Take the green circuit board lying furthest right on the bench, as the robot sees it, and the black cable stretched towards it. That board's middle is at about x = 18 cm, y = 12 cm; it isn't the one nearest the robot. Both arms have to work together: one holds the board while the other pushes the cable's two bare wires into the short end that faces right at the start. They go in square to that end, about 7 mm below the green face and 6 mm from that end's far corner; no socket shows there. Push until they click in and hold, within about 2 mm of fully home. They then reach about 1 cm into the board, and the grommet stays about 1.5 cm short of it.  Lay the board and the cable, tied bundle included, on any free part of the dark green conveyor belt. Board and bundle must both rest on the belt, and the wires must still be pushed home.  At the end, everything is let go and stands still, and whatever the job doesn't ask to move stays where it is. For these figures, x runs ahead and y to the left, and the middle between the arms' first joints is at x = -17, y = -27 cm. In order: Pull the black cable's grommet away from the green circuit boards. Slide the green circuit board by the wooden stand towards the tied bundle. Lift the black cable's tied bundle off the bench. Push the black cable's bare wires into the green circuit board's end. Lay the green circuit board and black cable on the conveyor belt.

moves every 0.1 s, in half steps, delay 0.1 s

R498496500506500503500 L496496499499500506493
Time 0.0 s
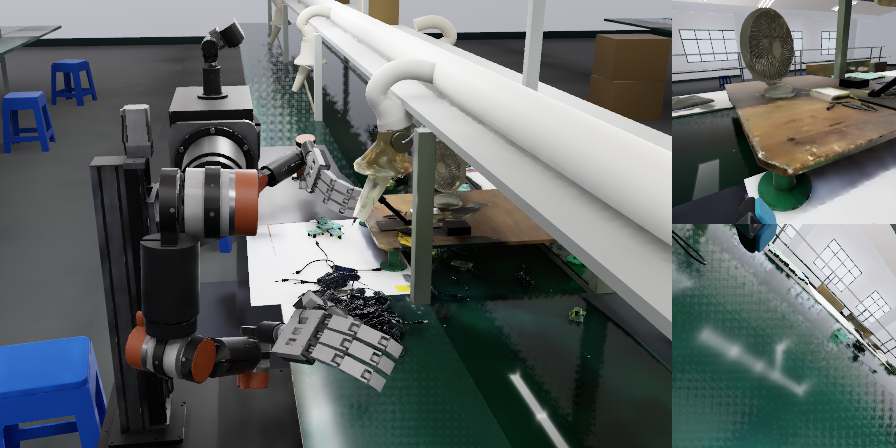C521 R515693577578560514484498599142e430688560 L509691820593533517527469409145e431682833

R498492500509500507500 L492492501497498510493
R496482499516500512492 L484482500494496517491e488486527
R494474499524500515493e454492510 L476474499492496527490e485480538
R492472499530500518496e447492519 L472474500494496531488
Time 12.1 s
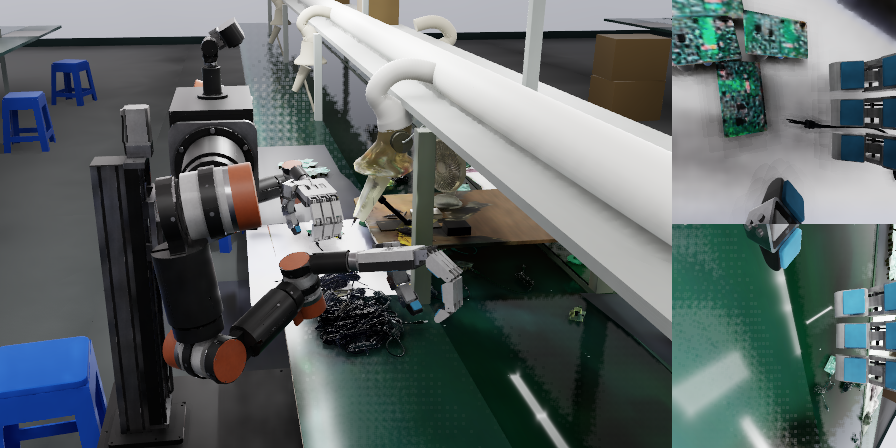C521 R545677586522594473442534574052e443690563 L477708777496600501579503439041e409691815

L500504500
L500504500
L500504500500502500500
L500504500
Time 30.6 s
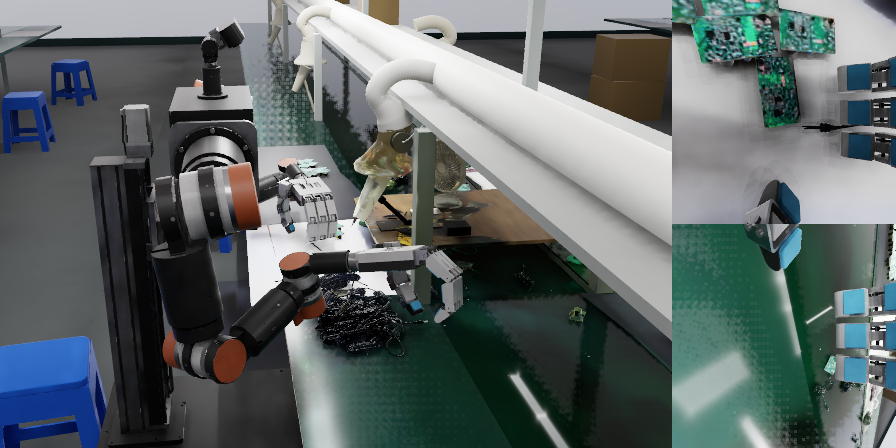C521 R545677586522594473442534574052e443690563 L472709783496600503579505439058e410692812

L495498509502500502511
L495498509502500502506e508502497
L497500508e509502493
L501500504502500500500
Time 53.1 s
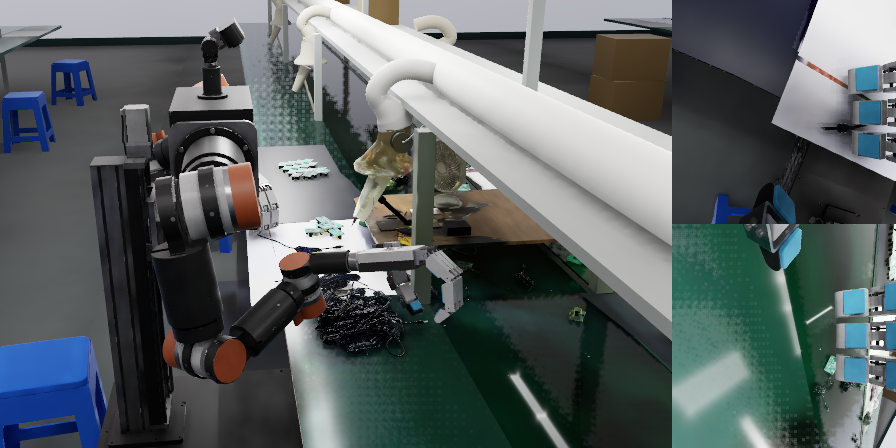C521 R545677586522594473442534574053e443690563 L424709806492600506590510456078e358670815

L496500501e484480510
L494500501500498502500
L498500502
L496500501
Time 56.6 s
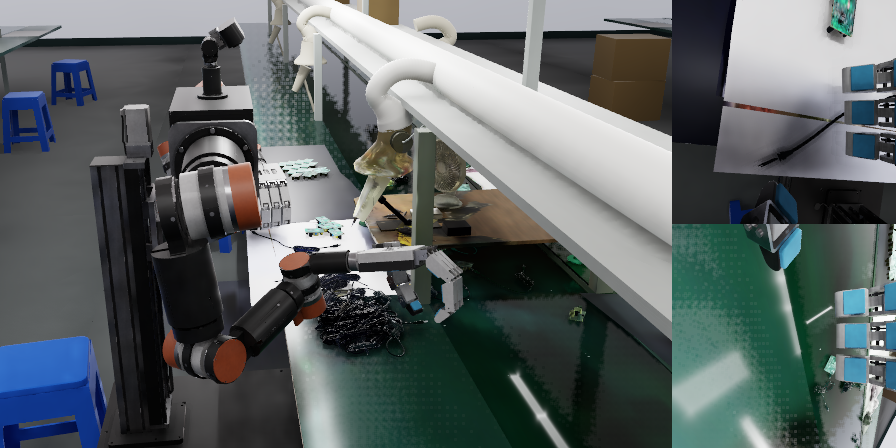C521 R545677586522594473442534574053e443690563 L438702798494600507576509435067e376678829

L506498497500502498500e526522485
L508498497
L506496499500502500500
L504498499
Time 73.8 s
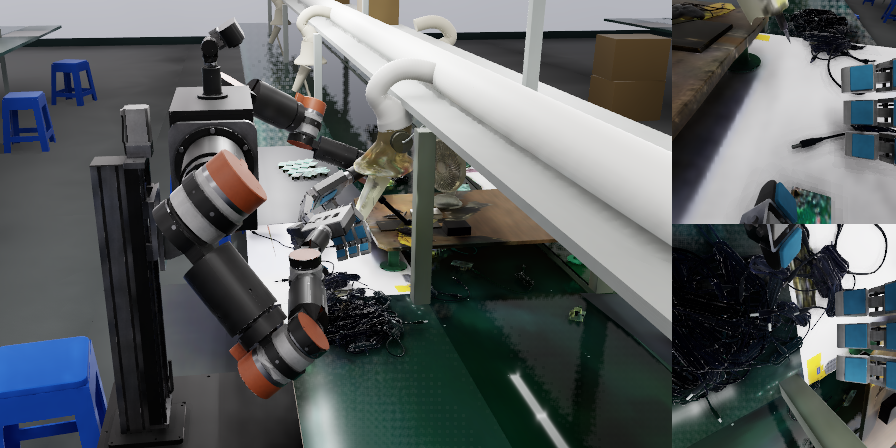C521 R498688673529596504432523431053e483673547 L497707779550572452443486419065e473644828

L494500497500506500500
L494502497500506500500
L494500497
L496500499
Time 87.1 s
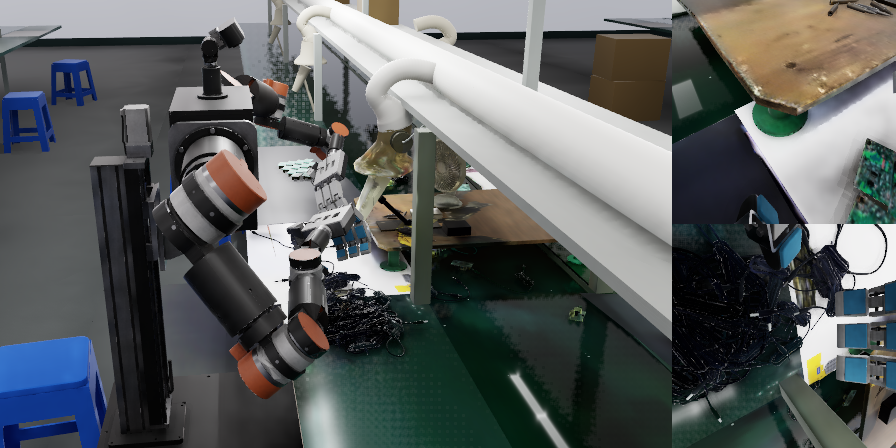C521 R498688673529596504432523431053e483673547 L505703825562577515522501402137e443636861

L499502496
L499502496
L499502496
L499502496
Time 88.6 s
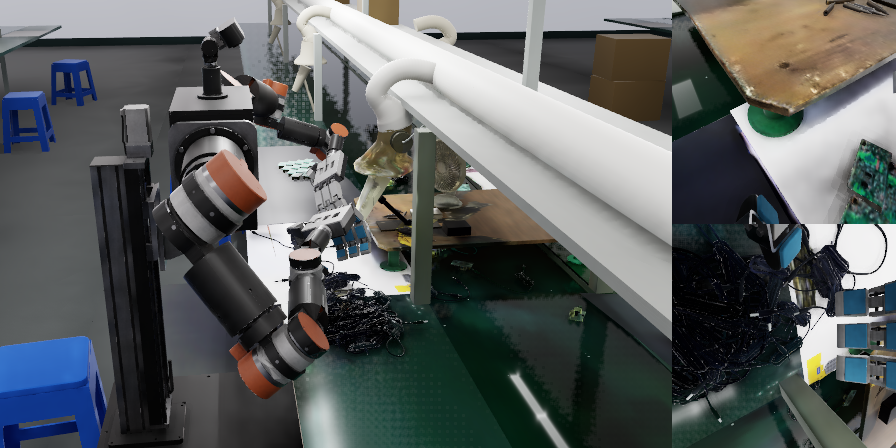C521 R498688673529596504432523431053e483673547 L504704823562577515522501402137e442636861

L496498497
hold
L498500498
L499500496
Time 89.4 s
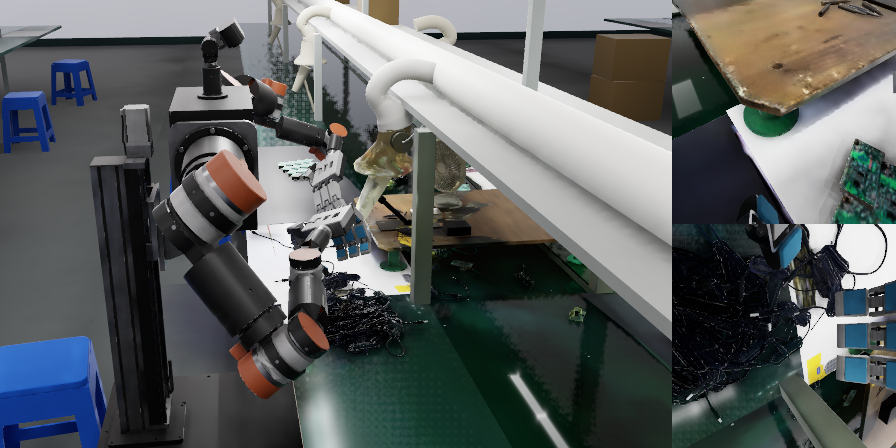C521 R498688673529596504432523431053e483673547 L504703822562577515522501402137e441636862

hold
L498500498
L497500495
L497500495
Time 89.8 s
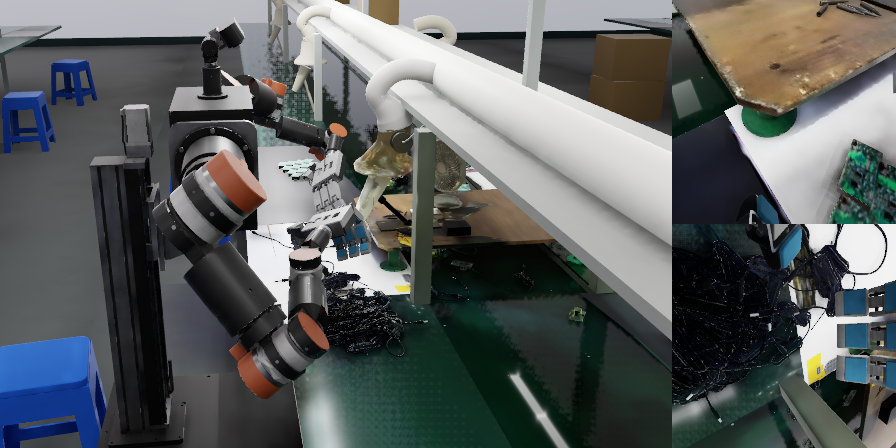C521 R498688673529596504432523431053e483673547 L503703821562577515522501402137e441635862

L497500495
L499500496
L499500496
L497500495
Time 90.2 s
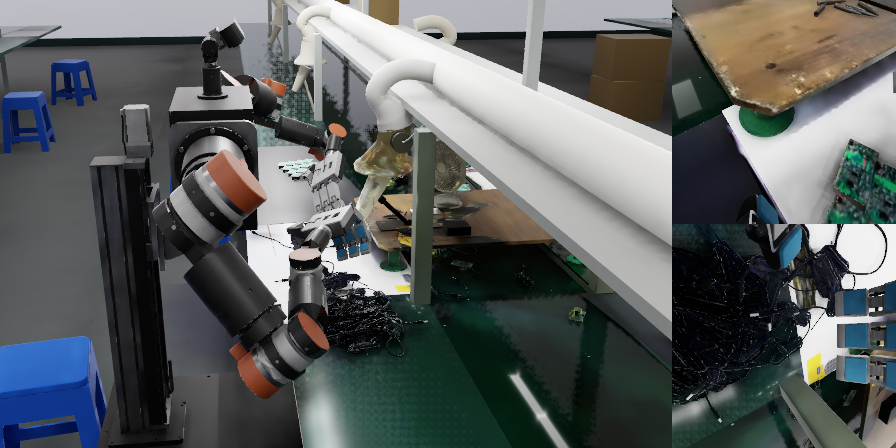C521 R498688673529596504432523431053e483673547 L503703820562577515522501402137e440635862

hold
L498500498
L499498496
L499498496
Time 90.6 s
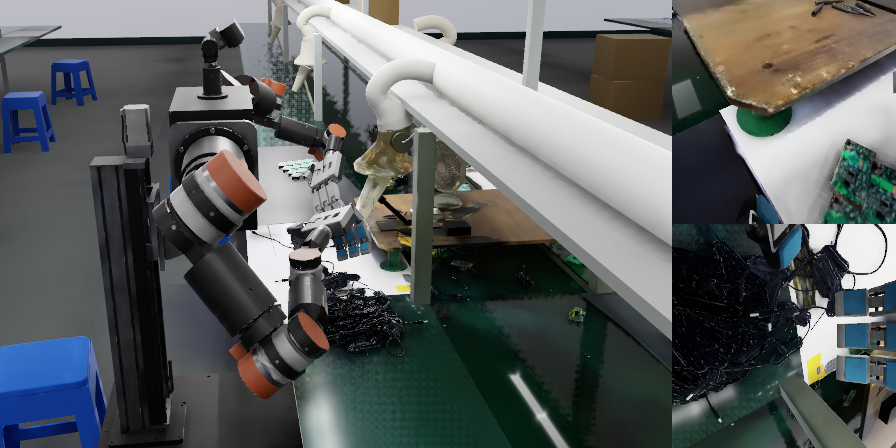C521 R498688673529596504432523431053e483673547 L503703819562577515522501402137e440635862

L497500495
L497500495
L499500496
L499500496
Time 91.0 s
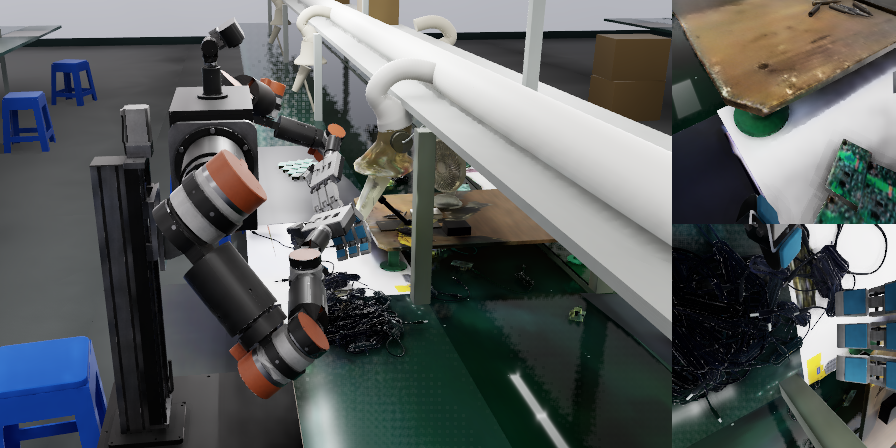C521 R498688673529596504432523431053e483673547 L502703819562577515522501402137e439635863

L499500496
L497500495
L498500498
L498500500
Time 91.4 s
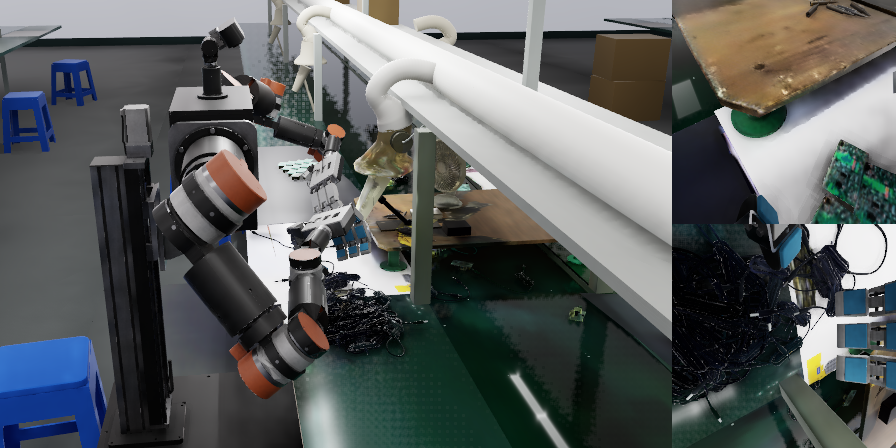C521 R498688673529596504432523431053e483673547 L502703818562577515522501402137e439635863

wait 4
L501500496
L501500494
L499498490
L500498488
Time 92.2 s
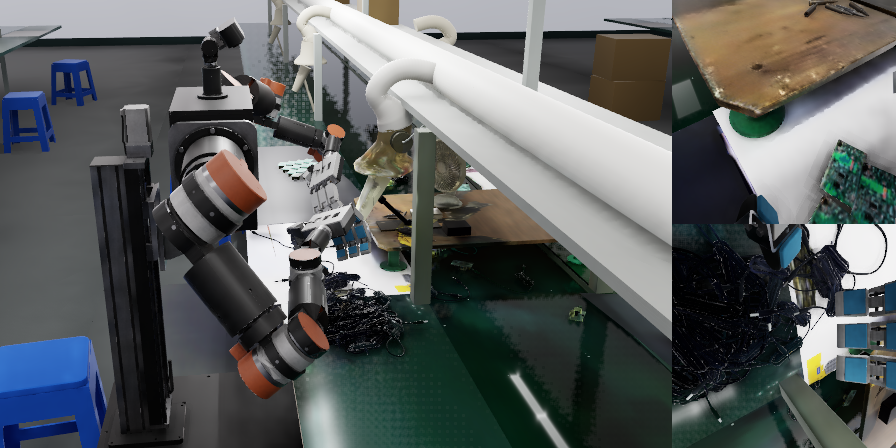C521 R498688673529596504432523431053e483673547 L502703817562577515522501402137e439635863

L501490490
L503482494
L508480485
L511482475
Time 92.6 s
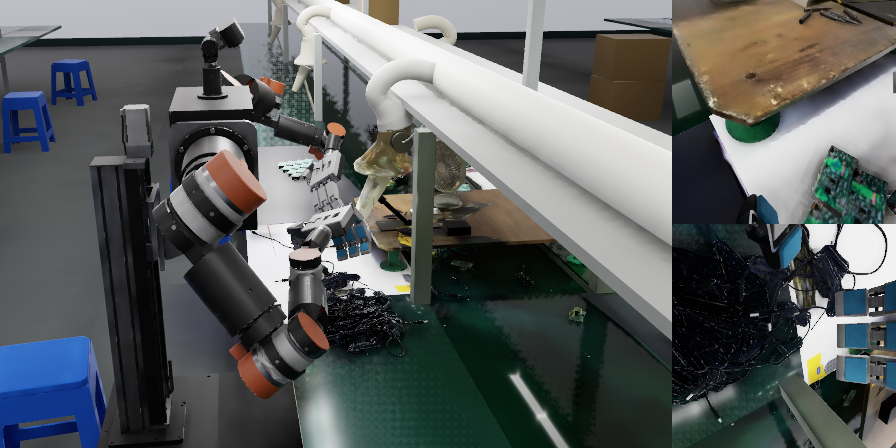C521 R498688673529596504432523431053e483673547 L502701815562577515522501402137e439634863

L509490479
L506496485
L504500488
L504500488
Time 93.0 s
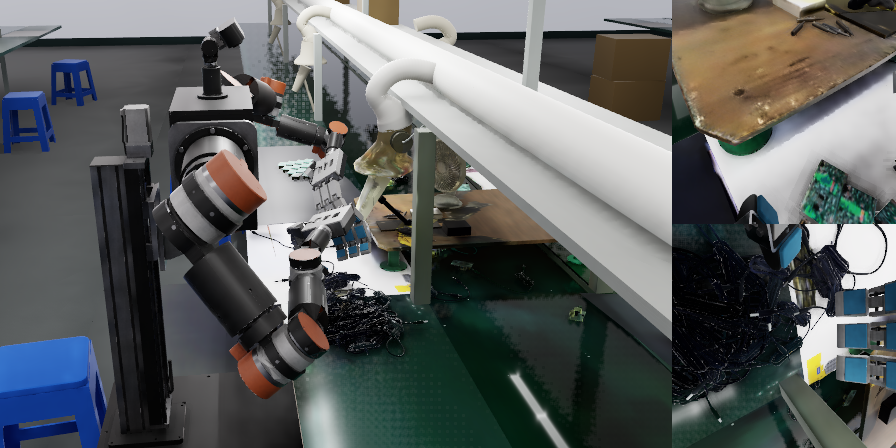C521 R498688673529596504432523431053e483673547 L504699811562577515522501402137e440634862

L503500490
L503500490
L503500492
L503500492
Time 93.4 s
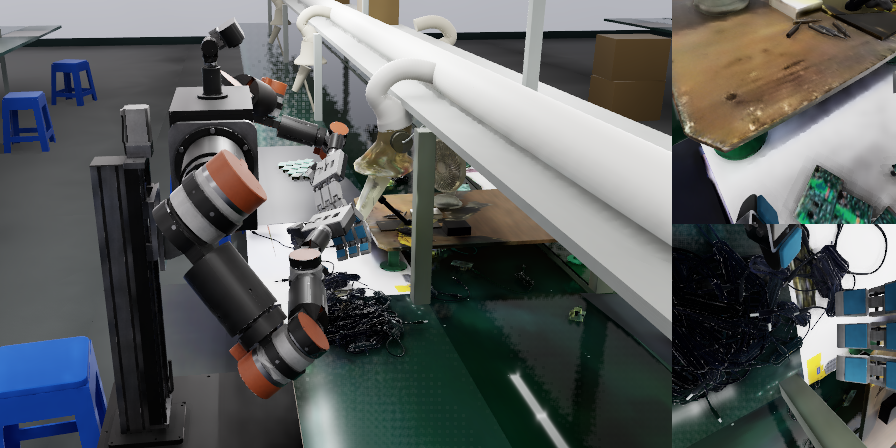C521 R498688673529596504432523431053e483673547 L504699809562577515522501402137e441635862

L501500492
L501500494
L503500496
L503500496
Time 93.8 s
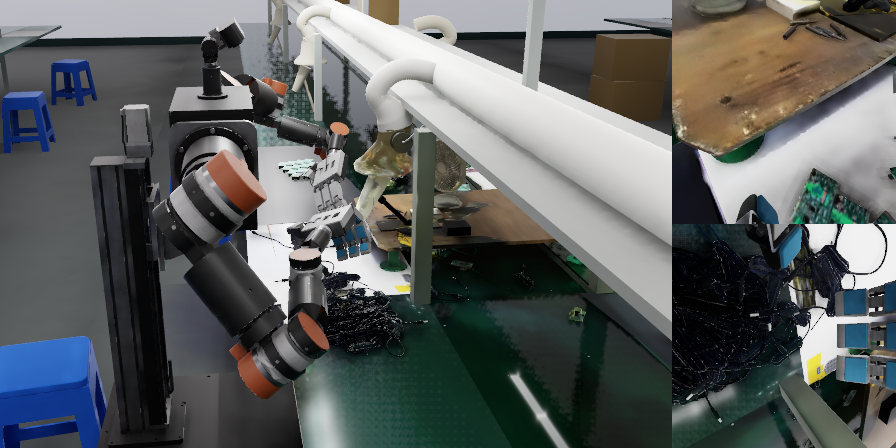C521 R498688673529596504432523431053e483673547 L505699807562577515522501402137e442635862

L501500496
L501500496
L501500494
L503500494
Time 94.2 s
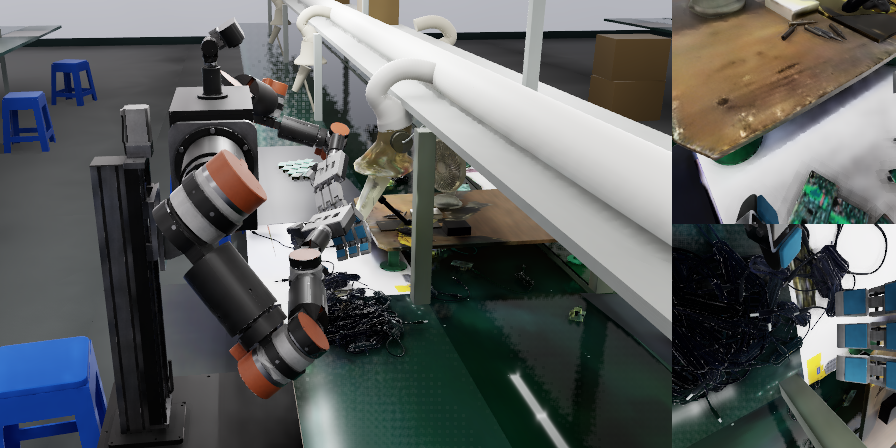C521 R498688673529596504432523431053e483673547 L505699807562577515522501402137e442635862

L503500496
L501500496
L501500496
L501500496
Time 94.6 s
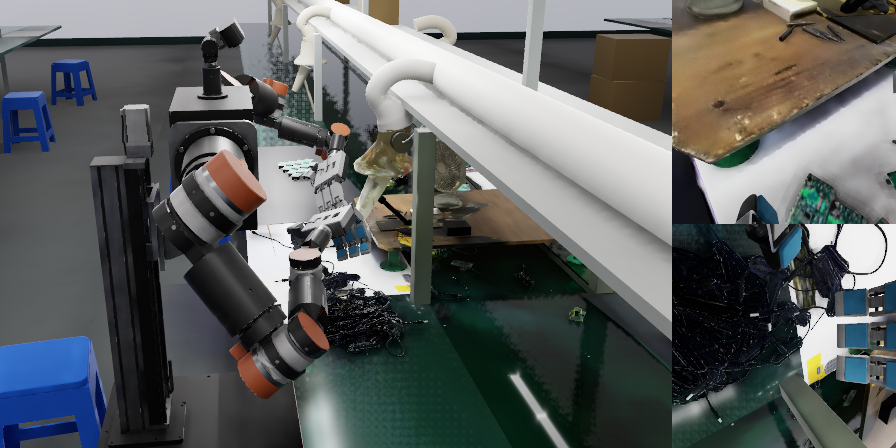C521 R498688673529596504432523431053e483673547 L505699805562577515522501402137e442635861

L503500494
hold
hold
hold
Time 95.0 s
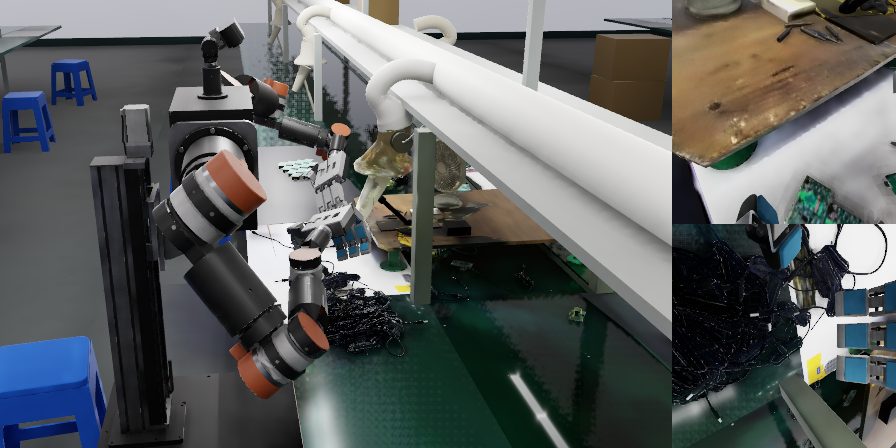C521 R498688673529596504432523431053e483673547 L506699805562577515522501402137e443636861

hold
L500502500
L500504502
L500506502
L500506500
hold
L498504500
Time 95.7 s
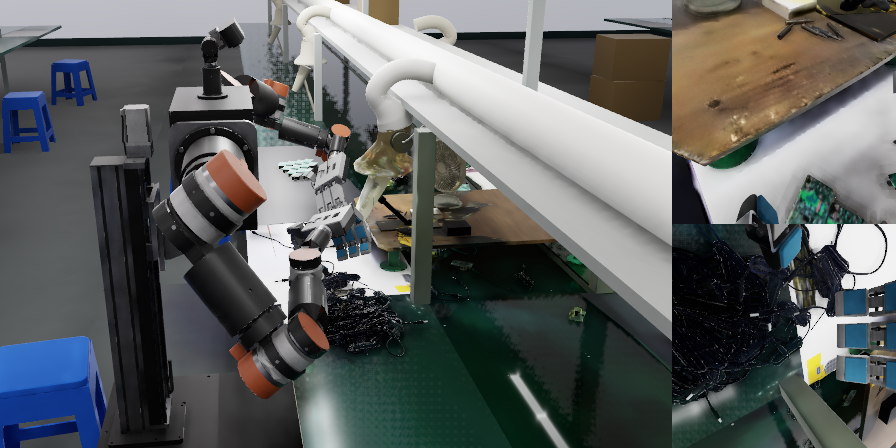C521 R498688673529596504432523431053e483673547 L506700805562577515522501402137e443636861

L498504502
L500504502
L500504502
L500506500
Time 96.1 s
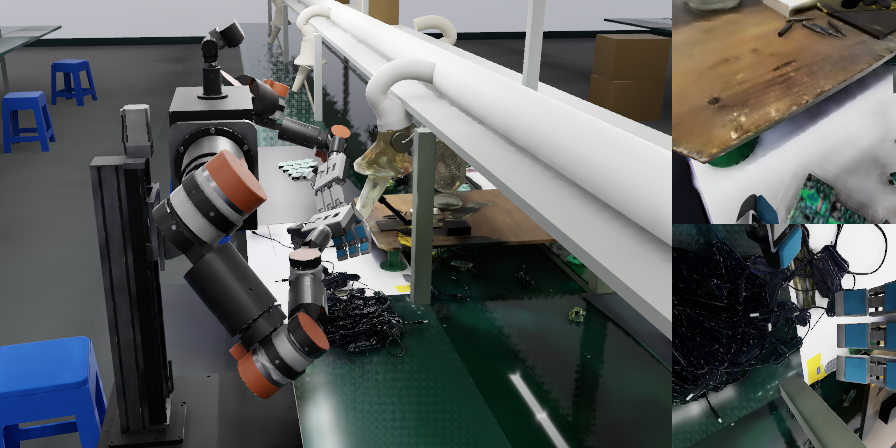C521 R498688673529596504432523431053e483673547 L506701805562577515522501402137e443636861

L500506500
L498504500
L498504500
L500506502
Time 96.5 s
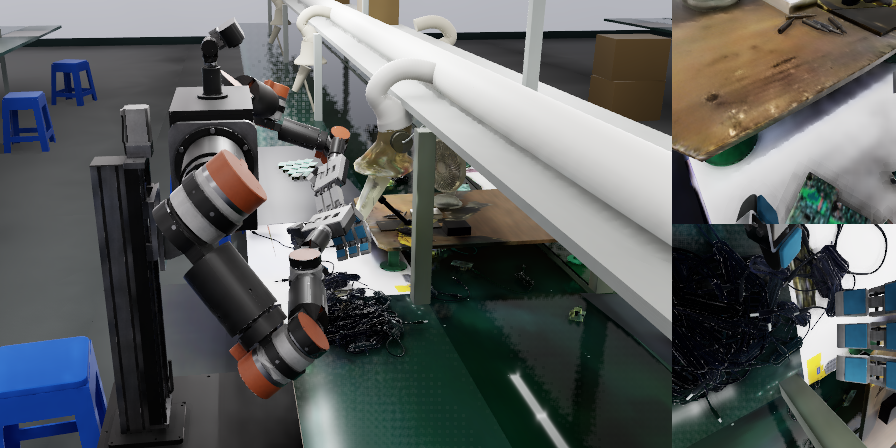C521 R498688673529596504432523431053e483673547 L505702805562577515522501402137e443637861

L500504502
L498502500
L496502499
L496504499
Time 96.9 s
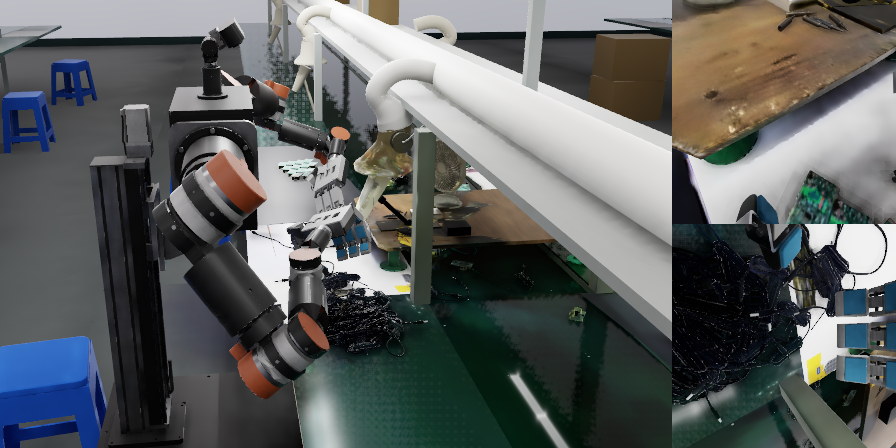C521 R498688673529596504432523431053e483673547 L505703805562577515522501402137e442637861

L496504499
L496502499
L496502499
L496504499
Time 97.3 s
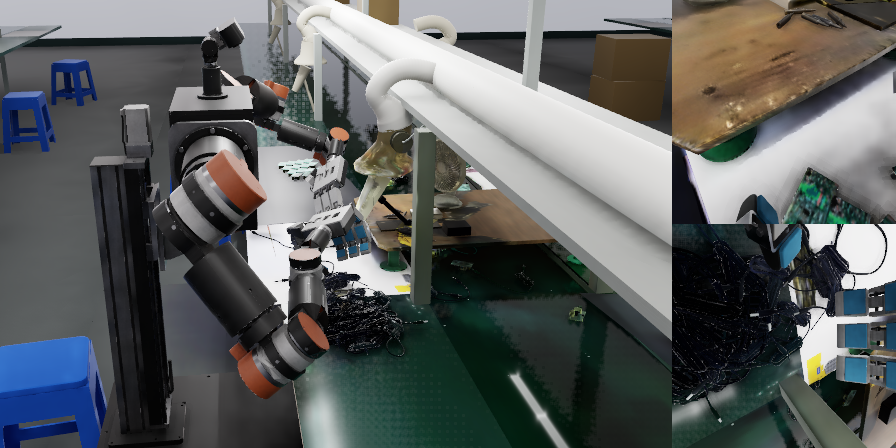C521 R498688673529596504432523431053e483673547 L505703805562577515522501402137e442637861

L496502499
L496500499
L494500497
L494500497
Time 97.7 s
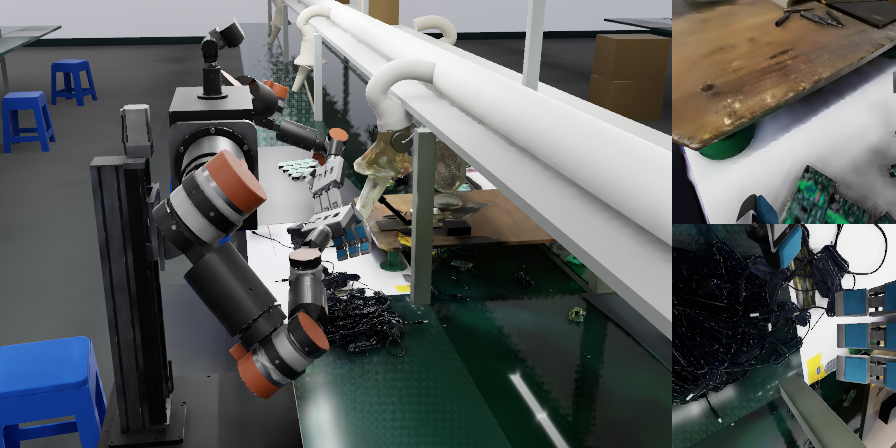C521 R498688673529596504432523431053e483673547 L504703805562577515522501402137e441637861

L494502499
L494502499
L494500499
L496500499
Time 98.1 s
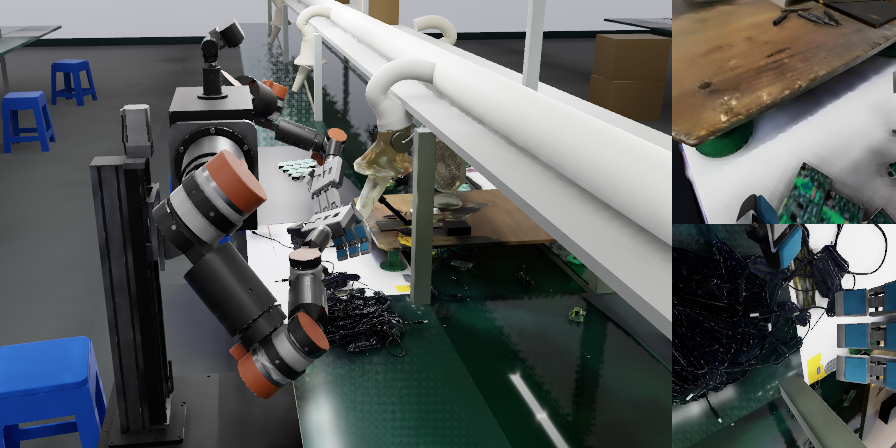C521 R498688673529596504432523431053e483673547 L503703805563577515522501402137e440637862

L496502499
L494502499
L494500499
L500500500
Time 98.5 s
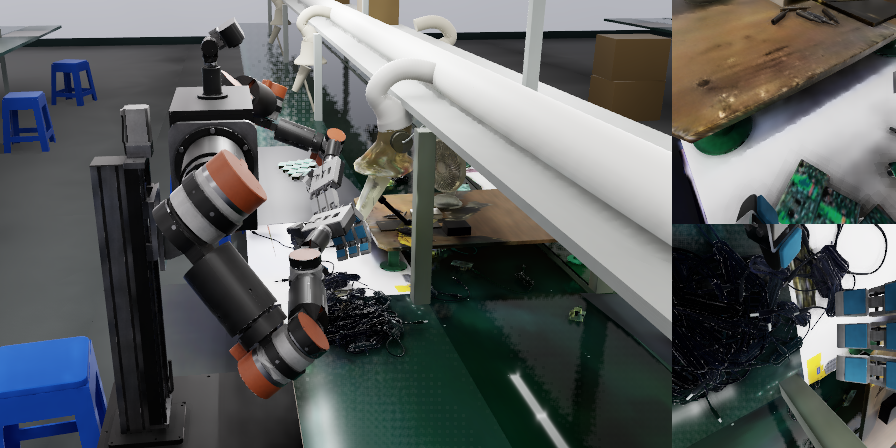C521 R498688673529596504432523431053e483673547 L502703805562577515522501402137e440636862

L500500500
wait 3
L498500500
L496500499
L494496497
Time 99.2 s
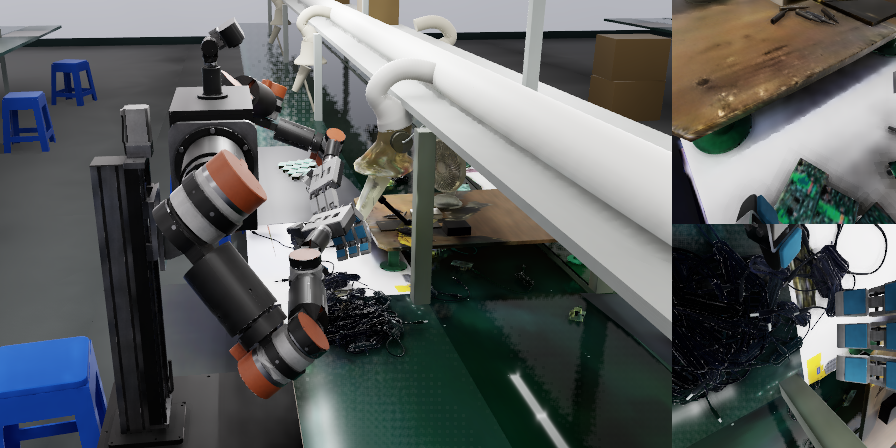C521 R498688673529596504432524431053e483673547 L502703804562577515522501402137e439636862

L494494497
L492482497500500500495
L493472495500500502495
L489478488499500504483
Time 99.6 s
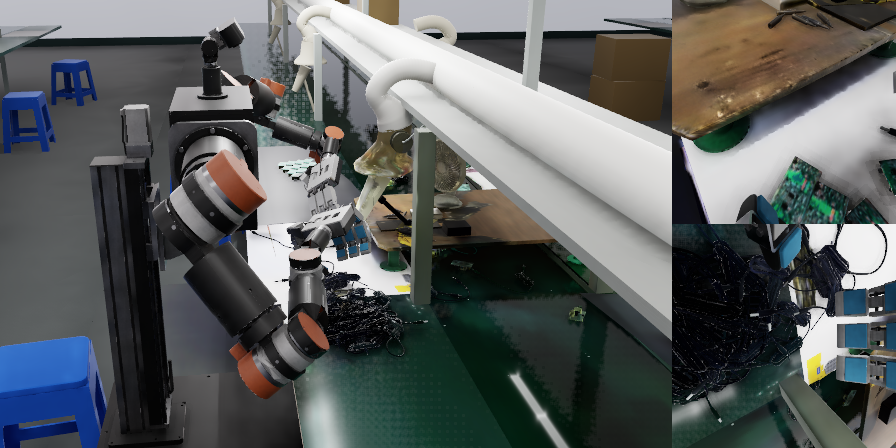C521 R498688673529596504432524431053e483673547 L500702804562577515522501402137e438635863

L484486482499500506487
L483488479499500508500
L485490480497500508500
L488492484497500506500
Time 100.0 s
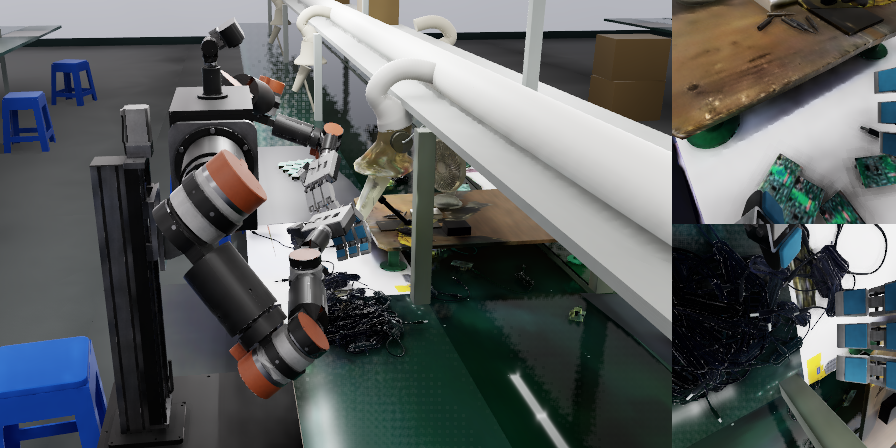C521 R498688673529596504432524431053e483673547 L497698800558580514522501403116e438633864

L486496482499498508483
L485498478499498510482
L485498478497500508500
L485498478497500508500
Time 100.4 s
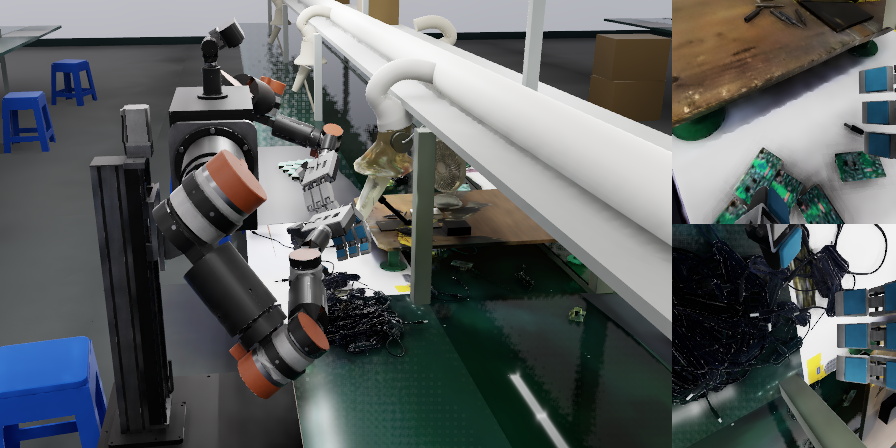C521 R498688673529596504432524431053e483673547 L494697796553584514523501403095e438634863

L483498477499500510500
L483498477499500510500
L485498478499500508500
L487500478497500508485
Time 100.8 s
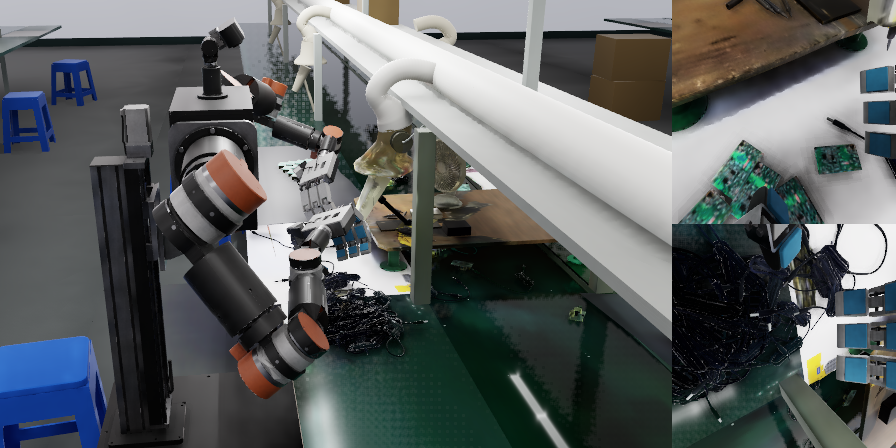C521 R498688673529596504432524431053e483673547 L490696791546588513524502403097e440635863

L487500476497500510485
L485502476499500510500
L485500476499500508500
L485500476499498510500
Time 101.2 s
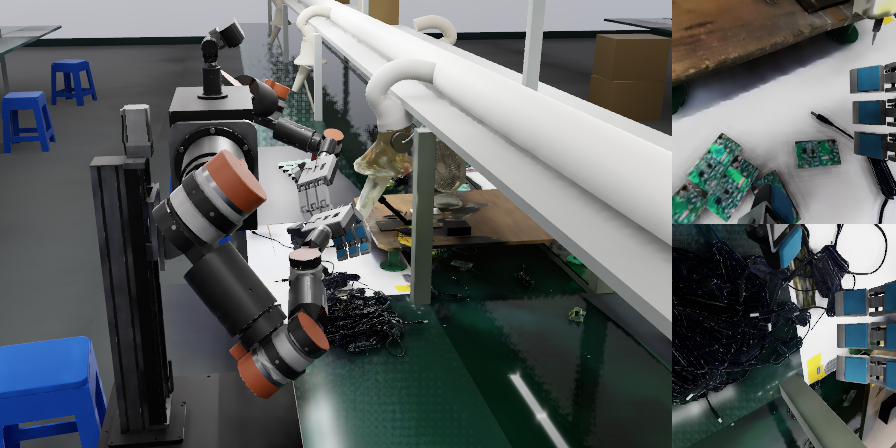C521 R498688673529596504432524431053e483673547 L487697786540591511524502403080e441636861

L485502476497498510500e503518492
L487502478497500508500e503520492
L489504476499500508487
L491506475499500510487
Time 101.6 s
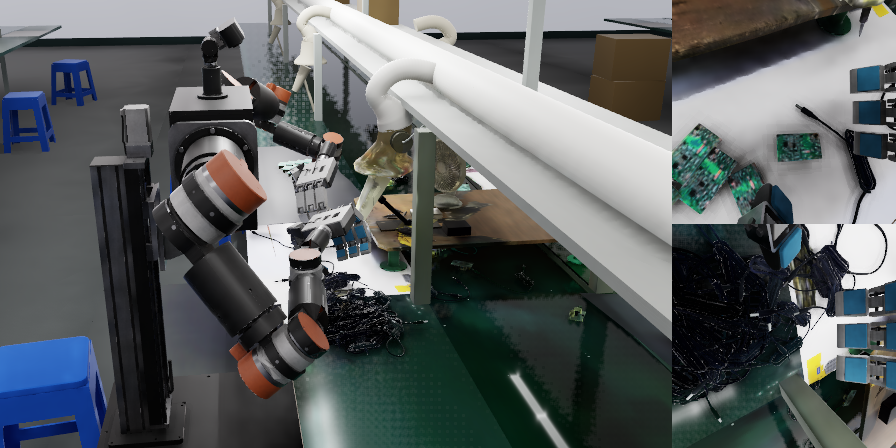C521 R498688673529596504432524431053e483673547 L484697782534593510524502403080e442639860

L491506475497500510500
L491506475497500510500
L489508474499500510500
L489508474499498510500
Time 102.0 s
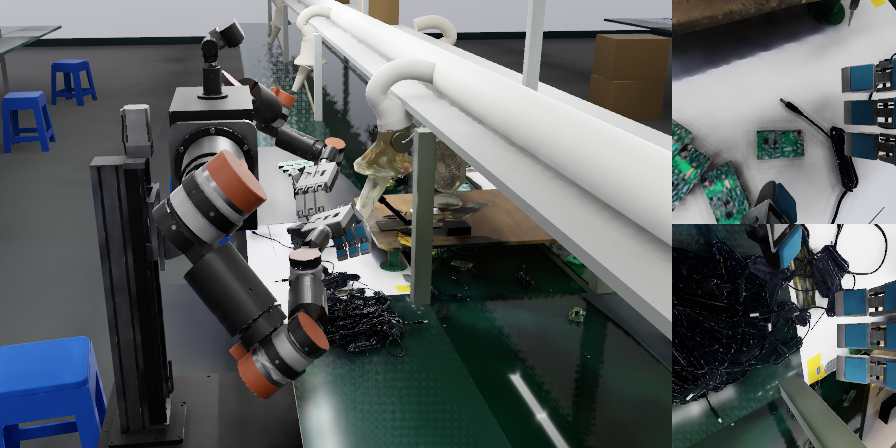C521 R498688673529596504432524431053e483673547 L482698776526596509524502403066e445642857

L491506477497498510500
L493506477497500510490
L493506479499500508490
L495506481499500508500
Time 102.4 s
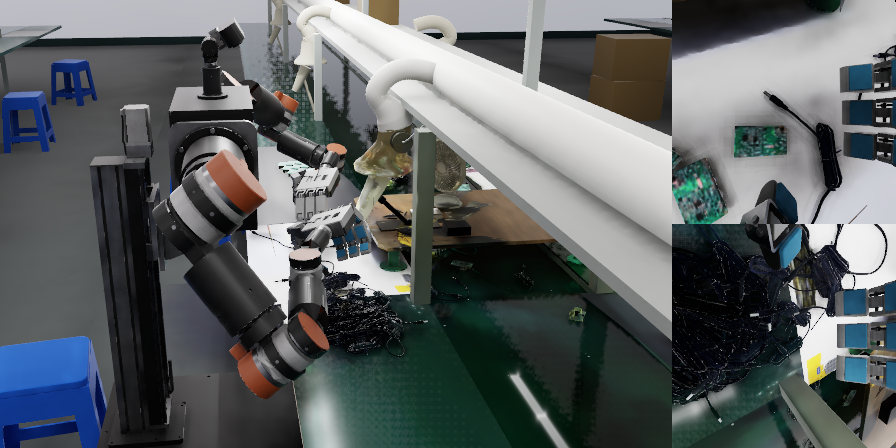C521 R498688673529596504432524431053e483673547 L481700771519598508525503403058e447645855

L494506483499500506500
L494506483497500506500
L496504485497500506500
L496504487499500506500
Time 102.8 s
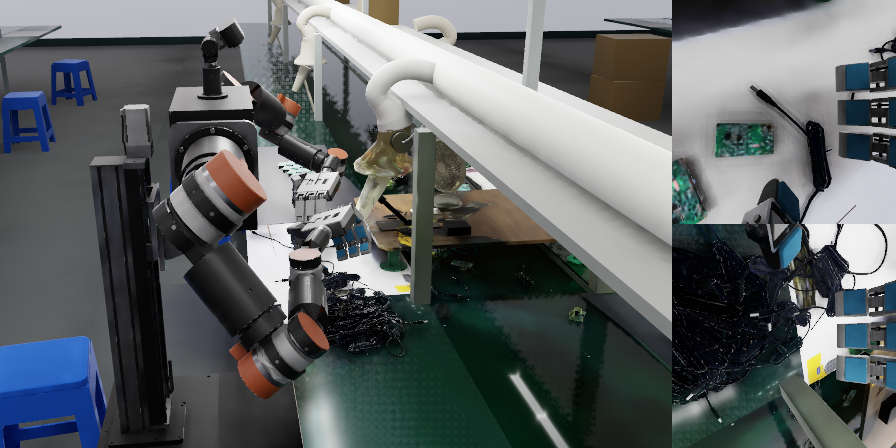C521 R498688673529596504432524431053e483673547 L480701768515599507525503403054e448647853

L496504487
L497504490499500504500
L497502492
L497502492499500504500
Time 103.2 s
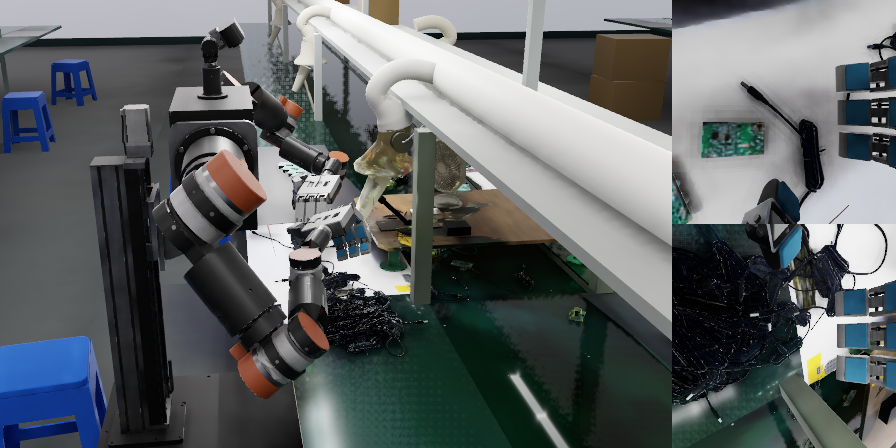C521 R498688673529596504432524431053e483673547 L479702765511599506525503403054e450649851

L497502492e497514494
L497502494e497514494
L499502494498498502500
L499502494
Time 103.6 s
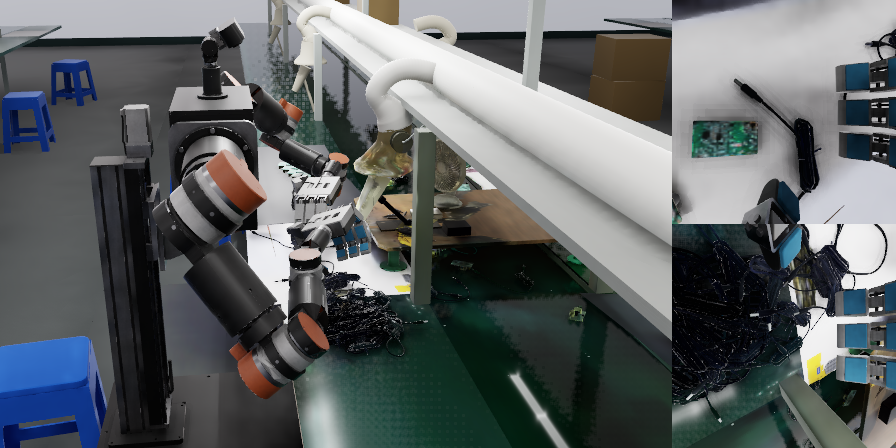C521 R498688673529596504432524431053e483673547 L478702763509599506525503403054e450651850

L499502494500500502500
L499502496
L499500496500500502500
L499500496
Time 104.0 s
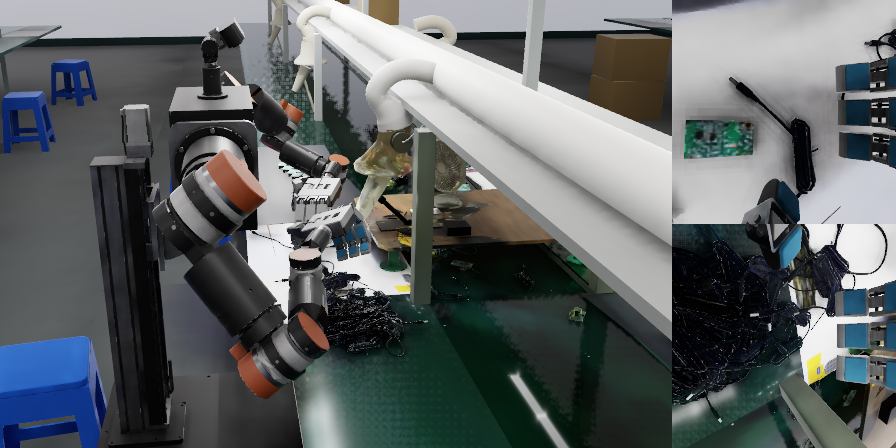C521 R498688673529596504432524431053e483673547 L478703762507600505526503403054e450651849

L499502496
L499502496500500502500
L499502496
L499502496500500502500
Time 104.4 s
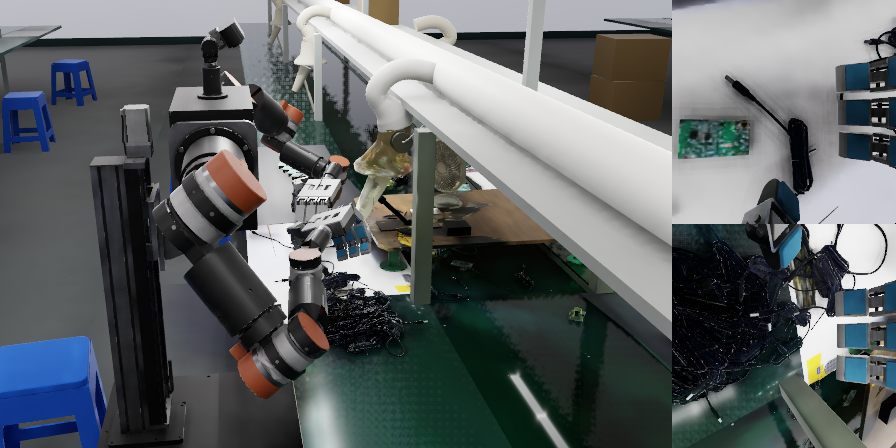C521 R498688673529596504432524431053e483673547 L478703762506600505526503403054e450652849

L497502495
L497500495500500502500
L499500496
hold
